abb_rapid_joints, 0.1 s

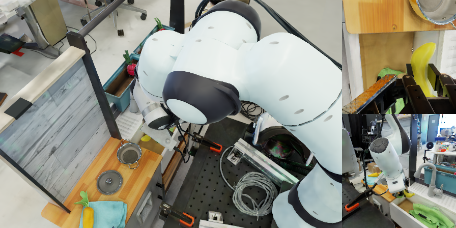R joints 10 55 -19 -111 127 159 -35, 557 -125 37, 44 6 -90, 90 4 44, 24. Camera 223 340 915, 28 -54 -79, -89 -46 0
MoveAbsJ [9.7,54.9,-18.6,-111.4,126.7,159.0,-34.8], vmax, fine, tool0;
g_MoveTo 24.1;

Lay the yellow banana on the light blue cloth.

MoveAbsJ [10.2,53.3,-19.2,-112.9,127.7,158.1,-35.7], vmax, fine, tool0;
g_MoveTo 0.0;
